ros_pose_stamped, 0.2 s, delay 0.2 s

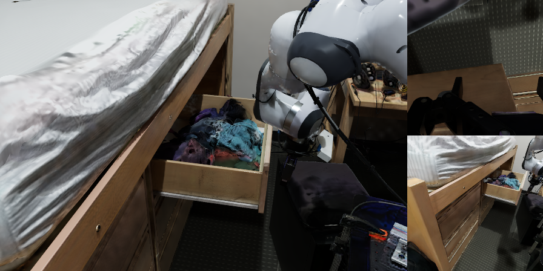R 392 -361 690, 13 -1 -99, -3 100 -2, 87. Camera 276 618 1414, 33 -79 -51, -92 -39 0
pose: {position: {x: 0.3918, y: -0.3611, z: 0.6899}, orientation: {x: -0.016, y: 0.998, z: -0.007, w: 0.067}}
gripper: {position: 0.0874}

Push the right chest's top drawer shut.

pose: {position: {x: 0.4166, y: -0.3979, z: 0.6880}, orientation: {x: -0.006, y: 0.998, z: 0.001, w: 0.065}}
